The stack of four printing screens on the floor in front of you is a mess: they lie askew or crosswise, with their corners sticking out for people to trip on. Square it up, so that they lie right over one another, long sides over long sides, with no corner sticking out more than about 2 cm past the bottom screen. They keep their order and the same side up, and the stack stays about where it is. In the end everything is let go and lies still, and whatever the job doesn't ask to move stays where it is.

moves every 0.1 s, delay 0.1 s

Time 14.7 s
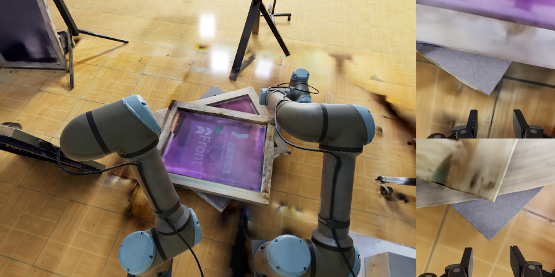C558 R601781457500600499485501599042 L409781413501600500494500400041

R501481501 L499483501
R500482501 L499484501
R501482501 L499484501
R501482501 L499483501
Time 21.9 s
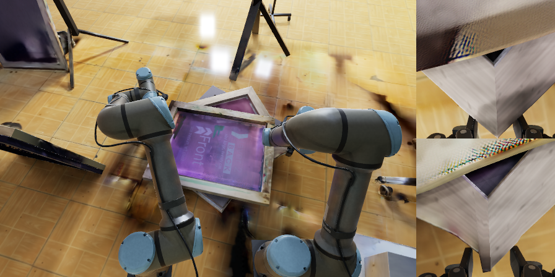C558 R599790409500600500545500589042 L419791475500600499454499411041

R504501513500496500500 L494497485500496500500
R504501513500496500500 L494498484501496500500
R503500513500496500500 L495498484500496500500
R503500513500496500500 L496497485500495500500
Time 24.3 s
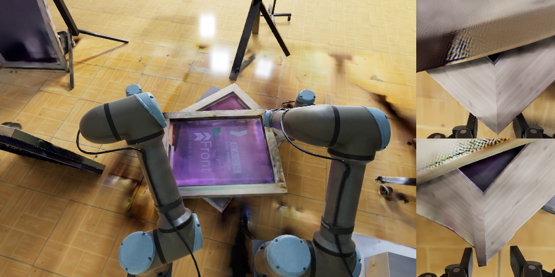C558 R604789432500600500520500598042 L411790446500600499480499402041

R499501509500497501500 L499498489
R499501509500497500500 L500498489500497500500
R499501510500496500500 L500498488500497499500
R499500514500495500500 L500498483500496499500
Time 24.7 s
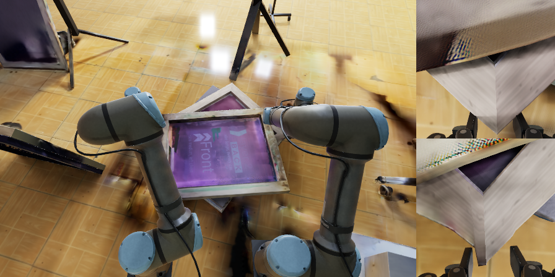C558 R604788435500600500516500599042 L411790442500600499484499401041

R498501514500496500500 L499498483500496500500
R499501509 L500498489
R498501509500497500500 L500498489500497500500
R498501510500496501500 L500499488500496500500
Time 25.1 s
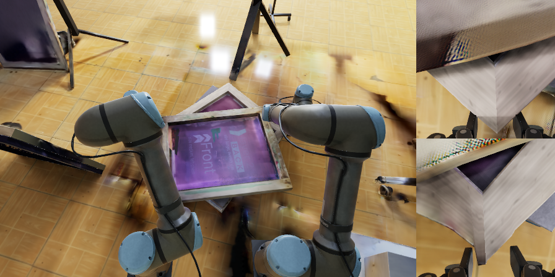C558 R603788439500600500511500599042 L410789437500600499489499401041

R498501514500495500500 L500499483500495499500
R498501514500496500500 L500499483500496500500
R498501509 L500498488
R498500509500497500500 L501498488500497500500
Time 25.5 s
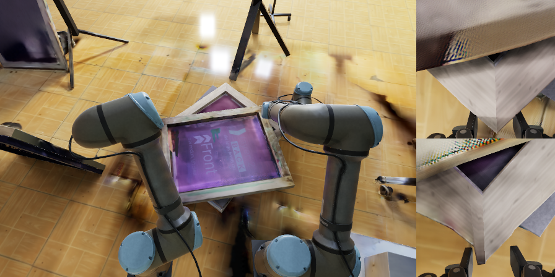C558 R603788444500600500507500600042 L410789432500600499494499400041

R497501510500496500500 L501498488500497500500
R497500514500495500500 L501499483500495500500
R497501514500495501500 L501499483500496500500
R497501509500497501500 L500499488500497500500
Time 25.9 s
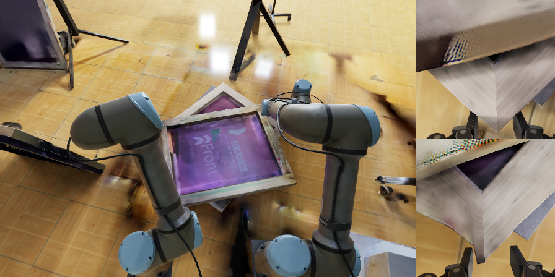C558 R603788447500600500502500600042 L410789427500600499498499400041

R497501509500497500500 L501498488500497500500
R497500510500497500500 L501498487500497500500
R496500514500495500500 L502498483500496500500
R495501514500495500500 L501498484501496500500
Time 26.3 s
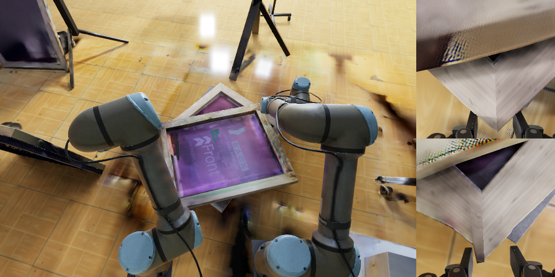C558 R602788451500600500498500600042 L411789422500600499502499400041

R496501509500497500500 L501499489501497500500
R496501509500497500500 L502499489500497499500
R497500509500497500500 L502498488500496499500
R496500514500495500500 L503498482500495499500
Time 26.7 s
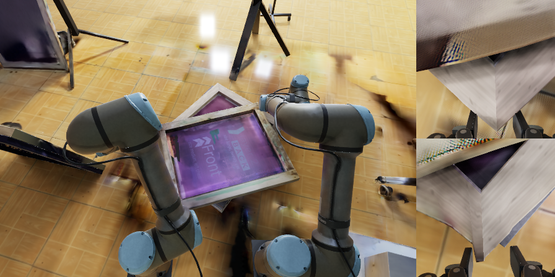C558 R601787454500600500494500600042 L411788418500600499506499400041

R495500513500495500500 L502498482500496500500
R496500509500497500500 L502499489
R496500509500497500500 L502498489500497500500
R496499510500497500500 L502498488500496500500
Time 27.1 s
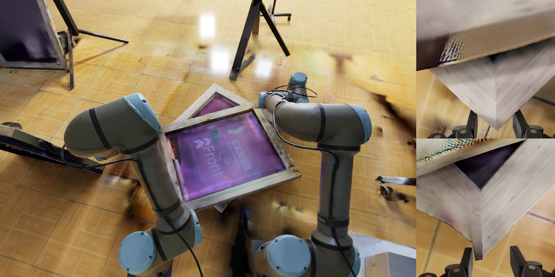C558 R600787458500600500489500599042 L411788413500600499511499401041

R496499511500496501500 L502498488500497500500
R497500507 L501499492500498500500
R497500506 L501498493
R502500504 L497498494
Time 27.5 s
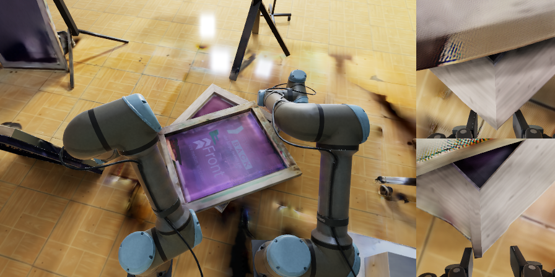C558 R599786461499600500486500599042 L412788409500600499514499401041

R506499503 L493497496
R506494502 L493491499
R504490501 L496485500
R502486500 L498482501
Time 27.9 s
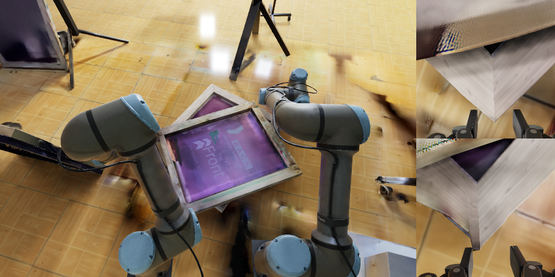C558 R600785462499600500486500599042 L410786408500600499514499401041

R502483501 L498482500
R502482501 L498482500
R501483502 L498482500
R502483502 L498482501
